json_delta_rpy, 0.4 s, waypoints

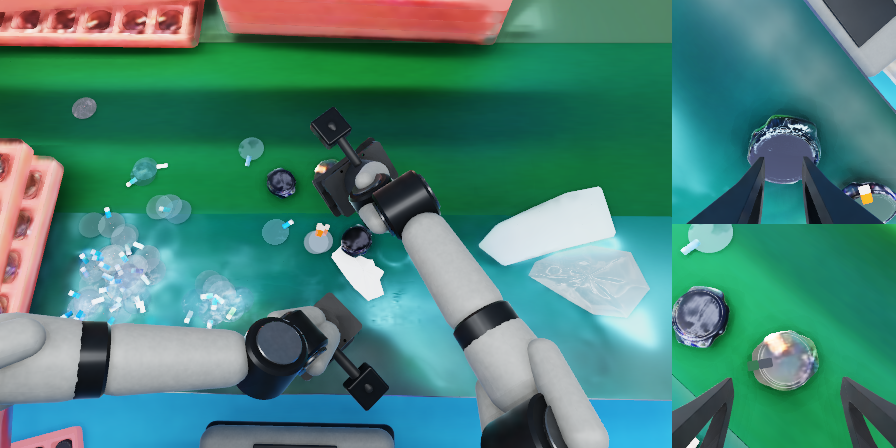R 598 -106 47, 47 40 -79, 65 -76 0, 67. L 335 -83 28, -1 1 -100, -70 71 1, 23. Camera 257 -121 794, 32 2 -95, 1 -100 -2

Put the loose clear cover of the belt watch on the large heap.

{"right": {"position": {"x": 0.1, "y": -0.2, "z": 0.1}, "rotation": {"roll": 0.0, "pitch": 0.1, "yaw": 0.0}, "grip": 0.76}, "left": {"position": {"x": -1.0, "y": 0.7, "z": -3.5}, "rotation": {"roll": 0.3, "pitch": 0.1, "yaw": 0.0}}}
